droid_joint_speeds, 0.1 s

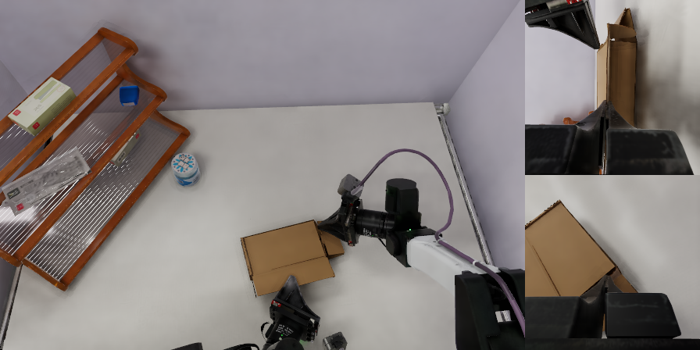R joints 3 103 47 11 -58 -27, 365 -150 66, 34 87 -37, 88 -43 -20, 0. L joints -76 117 41 58 -42 67, 236 -72 63, 82 -52 -23, -30 -4 -95, 1. Camera 58 13 918, 46 -3 -89, -4 -100 1

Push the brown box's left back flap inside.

[0.00, -0.01, -0.01, 0.00, 0.00, 0.00, 1.00, 0.00, 0.00, 0.00, 0.00, 0.00, 0.00, 1.00]
